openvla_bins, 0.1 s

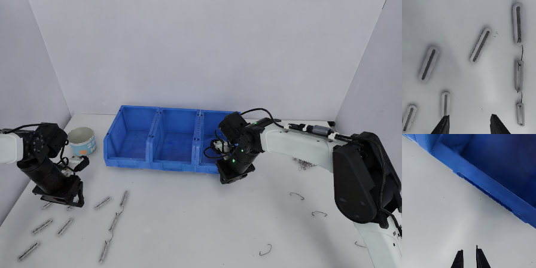R 75 139 824, -28 59 75, 84 -23 49, 14. L -348 184 733, 16 68 71, 95 8 -29, 42. Camera 706, 2 -76 -65

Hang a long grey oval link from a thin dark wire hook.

151 128 130 125 125 113 40 126 134 130 125 128 131 115
